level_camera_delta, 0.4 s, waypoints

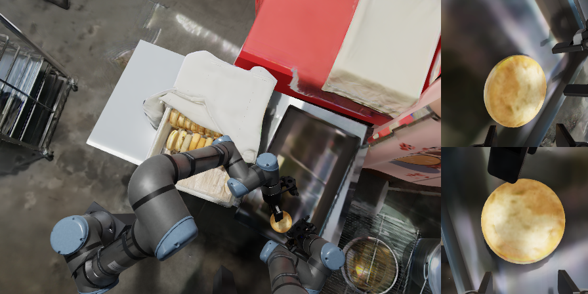R 307 1297 -82, -18 97 19, 73 0 69, 63. L 228 1271 -8, 20 78 -60, 25 -63 -73, 58. Camera 1346, 0 98 22, 100 0 0

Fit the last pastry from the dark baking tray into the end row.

R500500500501500501499 L503509499500500500501
